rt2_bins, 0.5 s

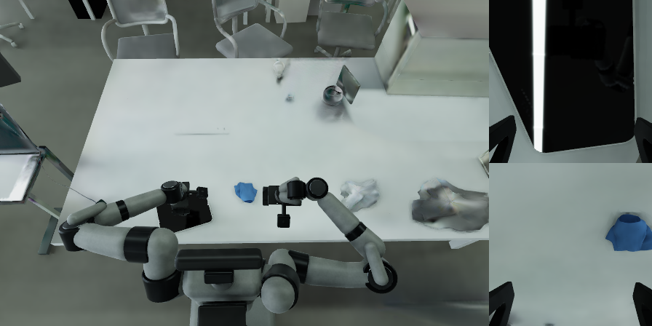R 299 -198 231, 29 -2 -96, 4 100 -1, 89. L 340 186 102, -1 0 -100, -100 -8 1, 89. Camera -139 -42 1193, 53 -2 -85, -3 -100 1

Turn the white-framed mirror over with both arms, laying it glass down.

0 128 128 128 128 128 128 3 169 136 94 129 139 160 3
